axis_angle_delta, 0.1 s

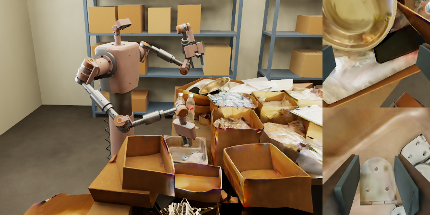R 554 -192 55, 12 30 -95, 93 -37 0, 32. L 458 391 420, 28 2 -96, -67 -72 -21, 78. Camera 944 -1737 868, -32 88 -34, 94 34 0

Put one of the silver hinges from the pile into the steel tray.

right position: -0.1 0.0 -2.3; rotation: -0.72 0.64 -0.26 0.4; gripper: 0.0
left position: 0.0 0.0 0.0
